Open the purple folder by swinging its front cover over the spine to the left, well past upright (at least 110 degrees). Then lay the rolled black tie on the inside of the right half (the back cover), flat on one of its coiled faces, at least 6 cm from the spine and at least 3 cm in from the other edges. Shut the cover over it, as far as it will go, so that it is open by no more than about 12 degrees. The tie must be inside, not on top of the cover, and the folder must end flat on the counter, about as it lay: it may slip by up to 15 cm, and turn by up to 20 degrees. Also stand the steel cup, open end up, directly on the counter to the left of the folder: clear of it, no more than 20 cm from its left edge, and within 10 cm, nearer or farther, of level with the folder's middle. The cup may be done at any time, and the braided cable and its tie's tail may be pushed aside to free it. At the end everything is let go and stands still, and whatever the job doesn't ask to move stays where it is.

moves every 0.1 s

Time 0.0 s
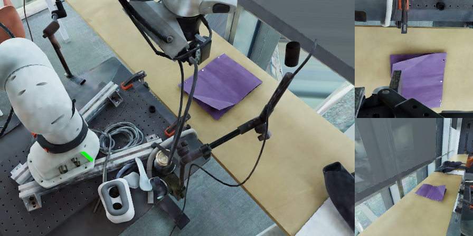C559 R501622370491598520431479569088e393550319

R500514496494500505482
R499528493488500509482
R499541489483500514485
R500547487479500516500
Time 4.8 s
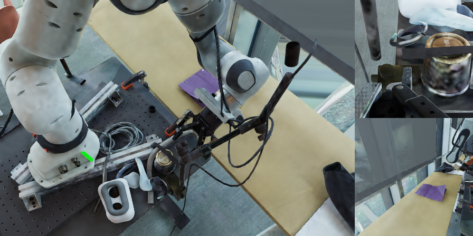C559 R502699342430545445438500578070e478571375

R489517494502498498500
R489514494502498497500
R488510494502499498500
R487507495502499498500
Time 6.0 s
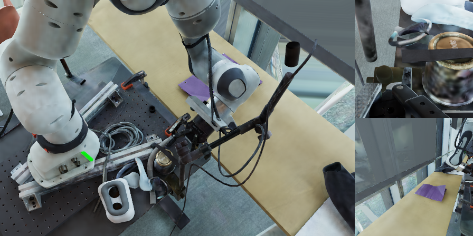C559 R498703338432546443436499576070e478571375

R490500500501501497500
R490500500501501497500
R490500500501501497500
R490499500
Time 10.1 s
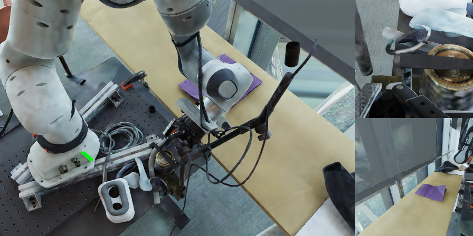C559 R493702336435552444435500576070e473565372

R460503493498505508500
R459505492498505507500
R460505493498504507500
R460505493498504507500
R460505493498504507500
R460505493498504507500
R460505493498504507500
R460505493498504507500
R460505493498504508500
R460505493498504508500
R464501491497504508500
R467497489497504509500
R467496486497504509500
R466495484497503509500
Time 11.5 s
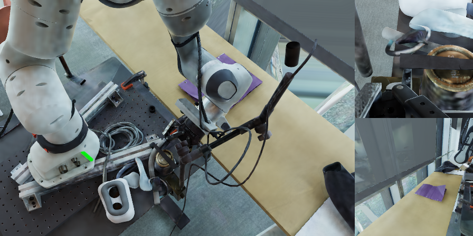C559 R493702335435552444435500576070e473565371

R464496483497503509500
R463496482497503509500
R463498483497503508500
R463499483497503508500
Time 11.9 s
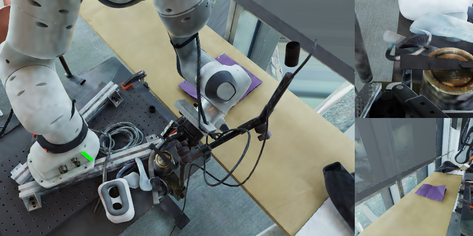C559 R492702334435551444435500576070e473564371

R465499485498503507500
R467500486498503507500
R467500487498504507500
R468500487498504507500
R468500487498504507500
R468500487498504507500
R468500487498504507500
R468500487498504507500
R469503488498504507500
R470506488498504506500
R470506488498504506500
R470508487498504506500
R469510487498504506500
R468511486498504506500
R467512485498504506500
R465512484498504506500
R464512483498504505500
R464512483498504505500
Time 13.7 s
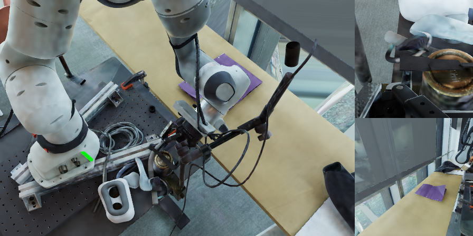C559 R491702333435552444435500576071e473564371

R464512483498504505500
R464512483497504506500
R464512483497504506500
R464512483497504506500
R464512483497504506500
R464512483497504506500
R464512483497504506500
R465506484497504507500
R466500484496504507500
R465497484496504508500
R464494483495504508500
R463493482495504508500
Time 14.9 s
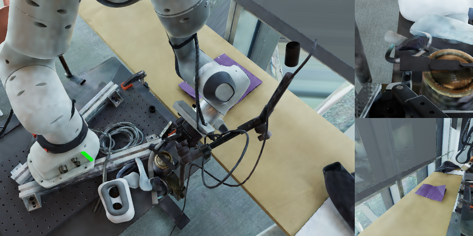C559 R491702333435552444435500576071e472564371

R462493482495504508500
R462493481495504508500
R463494482495504508500
R464494483496504508500
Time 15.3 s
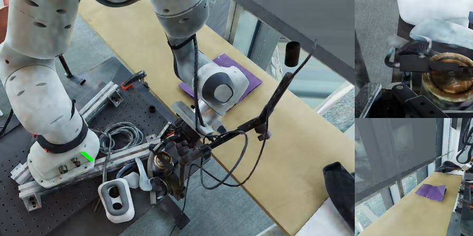C559 R490702332435551444435500576071e472563371

R465494483496504508500
R465494484496504507500
R466494484496504507500
R466494484496504507500
R466494484496504507500
R466494484496504507500
R466494484496504507500
R467495485496504507460
R469495487496504508460
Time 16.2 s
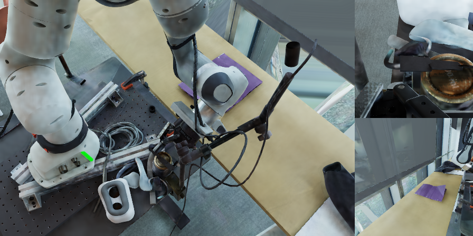C559 R488702332435551444435499576064e472563370

R471496488495504507460
R500500500500500500500
R500500500
hold
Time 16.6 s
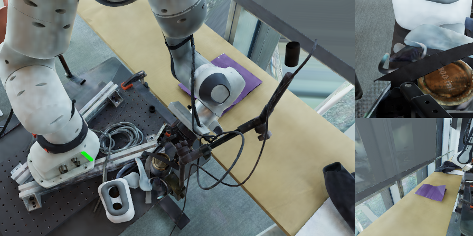C559 R487702332434550444435499576059e472563370

R501500500500500500514
hold
R503497501499499500460
R504495504498498501460
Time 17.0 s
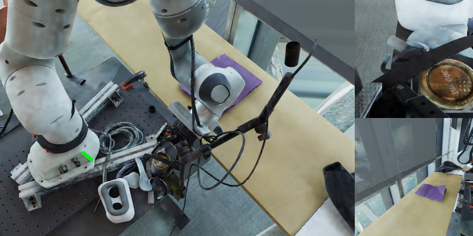C559 R487702332435550443433499575064e472563371

R506491507497496502460
R510486505495494503460
R513482506494493505460
R516479507492492506460
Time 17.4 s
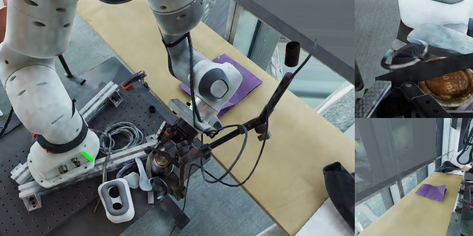C559 R488701333437549439430499571058e471563372

R522478508492492506490
R528480508492492506490
R535482511493494505490
R540484515494496504490
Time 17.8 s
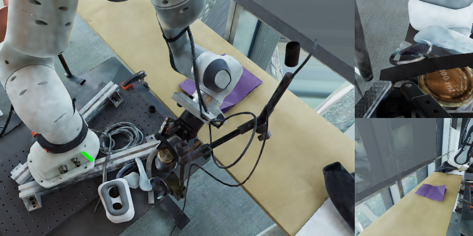C559 R492698336440545433425500566058e471564375

R544483520496497503490
R544483523498497502490
R540483523499497502490
R533484521499497503490
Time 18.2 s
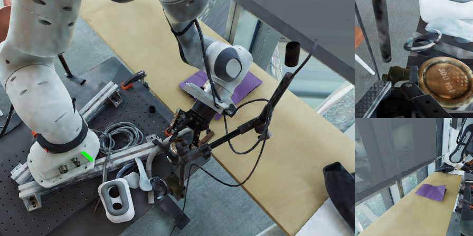C559 R502694342443545431423501564058e472566376

R525486518499498504490
R519489516499498504490
R516492514499499504490
R514493513499499504490
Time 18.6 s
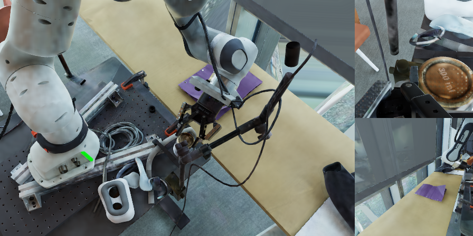C559 R506692345445546430422502563058e471566377

R513494512499499504490
R512494512499499504490
R512493512499500504490
R511494511499500504490
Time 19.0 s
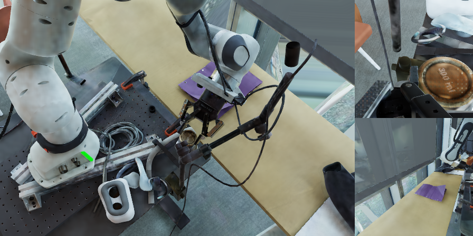C559 R508691347446546430422502562058e471566377

R509495509499500504490
R507496508499500504490
R506497507499500504490
R506497507499500504490
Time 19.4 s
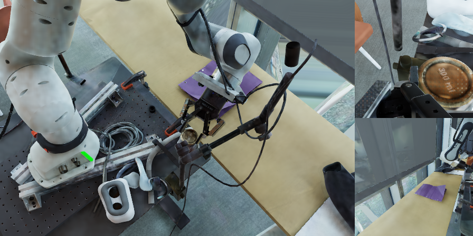C559 R509690347446546430422502562058e471566378

R506497507499500504490
R506498507499500503490
R505500506
R503500503
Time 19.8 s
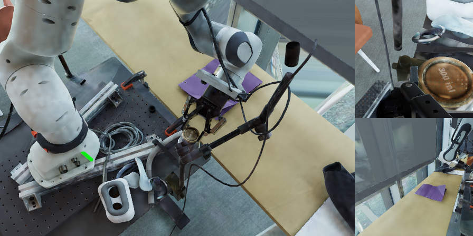C559 R510690349445544429421500562058e472568379

hold
hold
hold
hold
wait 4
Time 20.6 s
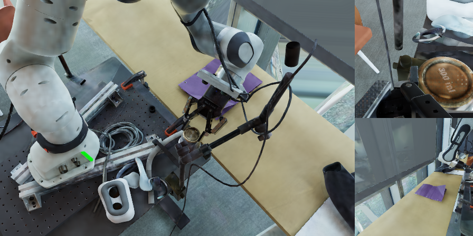C559 R510690349444543429422500562058e473568379

hold
R504481511503499500490
R508463522506498500490
R511458535510496499490
R511461543514494499490
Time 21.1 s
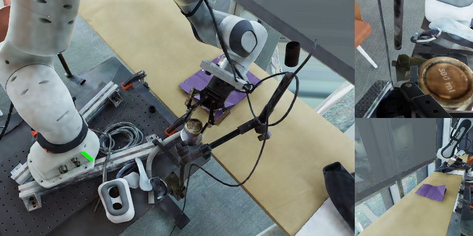C559 R513682355445547431420496560058e470565378

R508470543514493499490
R505485543515492499490
R503499544517491500490
R503507536515492500490
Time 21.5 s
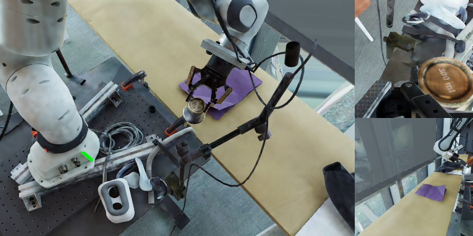C559 R514676368450558435416487553058e464559376

R504513538517491499490
R505516540518491498490
R504515536517492498490
R503514538518491498490
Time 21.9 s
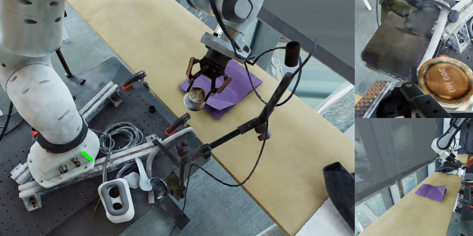C559 R515680380455568442412479543058e462558376

R502515540519491498490
R501513535517492498490
R501514537518492497490
R501516539519491497490
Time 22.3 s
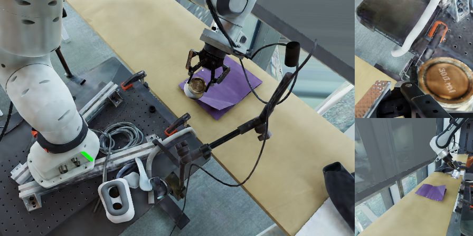C559 R516683392460577451409473532058e461557376

R500514534517492498490
R500515536518492498490
R500517539520491498490
R501515533517492498490
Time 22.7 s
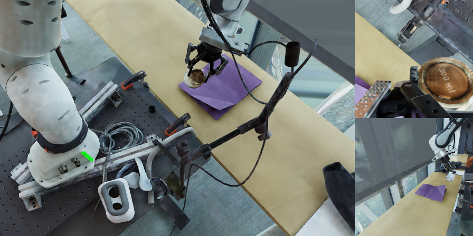C559 R517687402464584460407470520058e460557376

R500517534518492498490
R500518537519492498490
R500517532517493498490
R499519534518492498490
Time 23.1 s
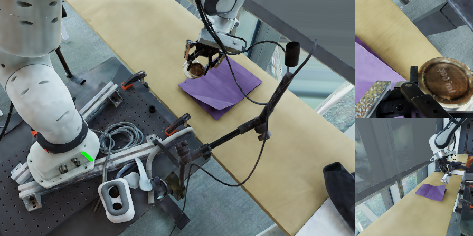C559 R516691414467591474405468506058e460557376

R500522537520491498490
R500521532517492499490
R500524533518492499490
R500527537519492499490
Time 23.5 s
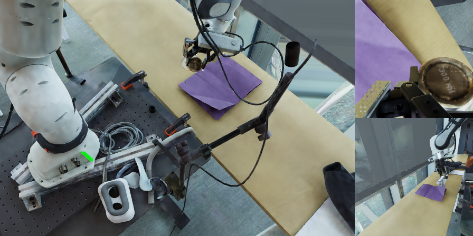C559 R516696425469594488406468492058e461558376

R501526533517493499490
R500528534517492498490
R500530536519491498490
R500527532517493498490
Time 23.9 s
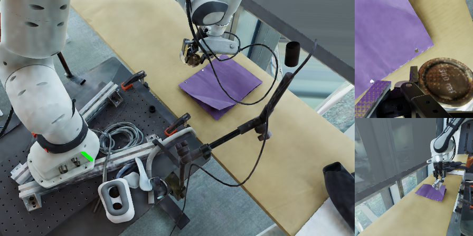C559 R515701434470595500406471480058e464560377

R500528534517493499490
R501529536518492499490
R502526533517493499490
R503528536518492498490
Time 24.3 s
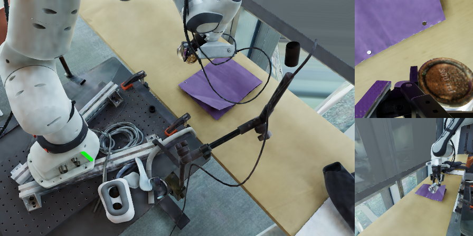C559 R513708445469594515409475467058e469565378

R504529540519492498490
R504526537517493498490
R505528539518493499490
R505529542520492499490
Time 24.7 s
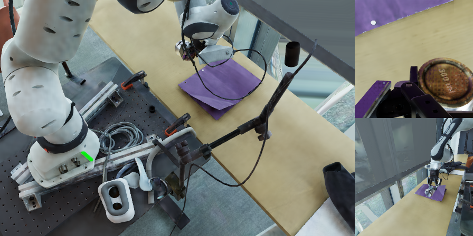C559 R512715454468591527412482455058e476571378

R506526539518494499490
R506531538518494499490
R505534537518494499490
R505532534516495499490
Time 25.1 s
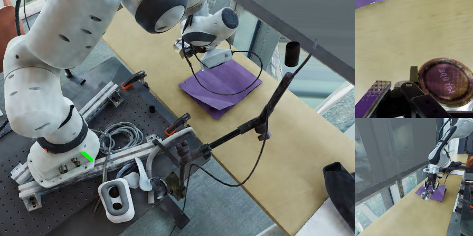C559 R512722464465586538417490446058e484580377

R505533527514497499490
R505531521511499499490
R505528517509500499490
R505521514507500499490
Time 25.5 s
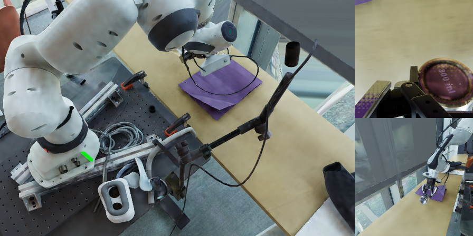C559 R511730468463582544419495442058e489590376

R505518512506501499490
R505515511505501499490
R504513509504501499490
R504513508504501499490
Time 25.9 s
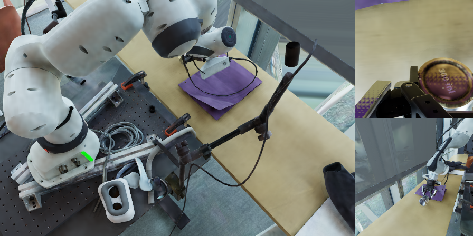C559 R511734469463580546419496441058e491594376

R504513508504501499490
R504513507504501499490
R504513507504501499490
R504510506503502499490
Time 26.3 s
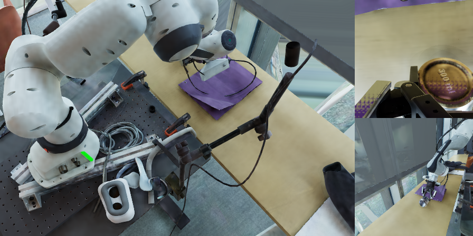C559 R511736470462580547420497440058e492597376

R504507506503502498490
R504505506503502498490
R504503506502502499490
R504503505
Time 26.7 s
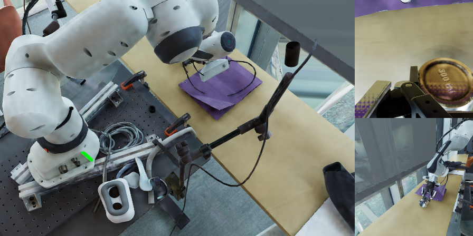C559 R511737470463579548420498440058e493598376

R504503504
R503503504
R502503502
R501502501
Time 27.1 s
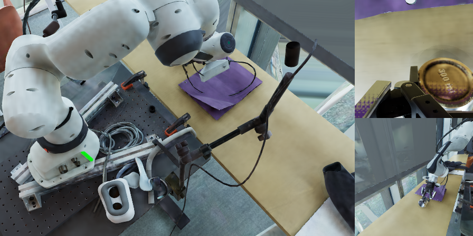C559 R512738471464579549419499442058e494599375

hold
hold
hold
hold
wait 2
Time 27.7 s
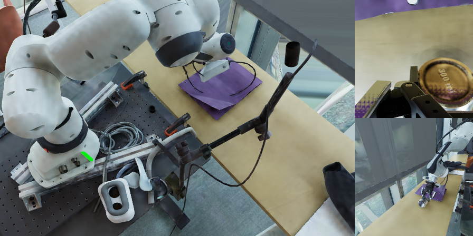C559 R512738471464579550418499442058e494600375

R499500499500499499530
R499500499500499499530
R499500499500500500530
R499500499500500500522
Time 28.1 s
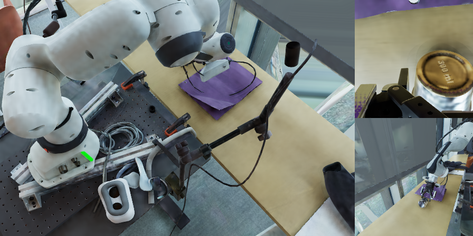C559 R512738471464579550419500442076e494600375

R499500498500500500512
hold
hold
hold
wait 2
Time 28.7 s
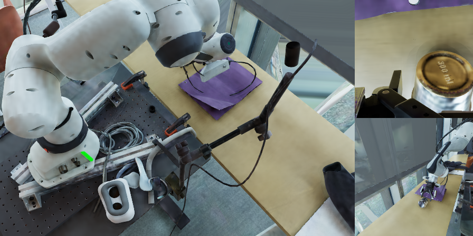C559 R512738471464579550419500442088e494600375

hold
hold
hold
R500499501493500495500
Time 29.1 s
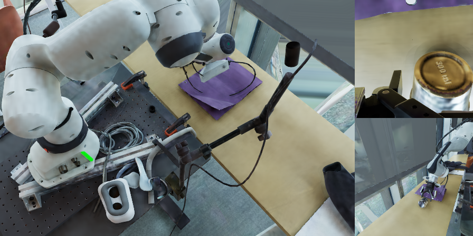C559 R512738471464579550419500442088e494600375

R499499503487500491500
R497498504480500487500
R496495505476500485500
R497491506475500483500
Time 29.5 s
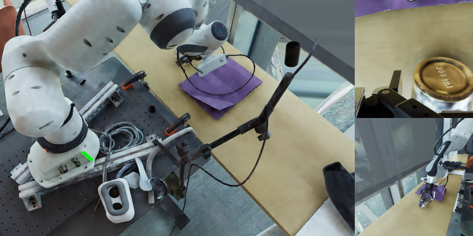C559 R511740472472589537420500441088e486595386

R499489505475501482500
R501489502476502482500
R503490500476503482500
R503491499477503483500
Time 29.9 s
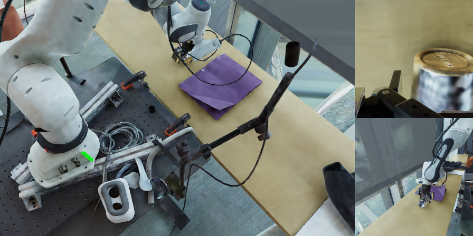C559 R509739474489598515420500440088e469590403

R503492499477503484500
R503493501477503484500
R505493504477503484500
R506495507477503484500
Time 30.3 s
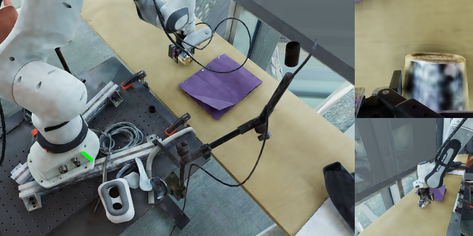C559 R508738472503600495420499440088e455589413

R507499508477502483500
R508501509477502482500
R509503510477502481500
R509502512477502481500
